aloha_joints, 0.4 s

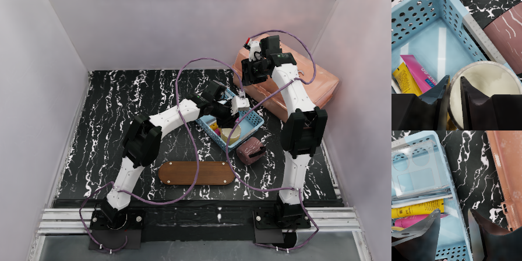R joints 7 121 119 -52 -15 -8, 511 -201 189, 54 34 -77, 40 -91 -12, 35. L joints -43 131 110 -27 35 31, 358 -145 104, 0 -81 -59, -100 -2 3, 13. Camera -170 15 943, 51 0 -86, 0 -100 0
[-0.753, 2.286, 1.926, -0.468, 0.614, 0.547, 0.15, 0.127, 2.104, 2.083, -0.907, -0.270, -0.139, 0.41]

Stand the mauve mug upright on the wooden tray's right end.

[-0.737, 2.216, 2.139, -0.600, 0.652, 0.544, 0.00, 0.060, 1.941, 1.936, -0.995, -0.388, 0.016, 0.42]
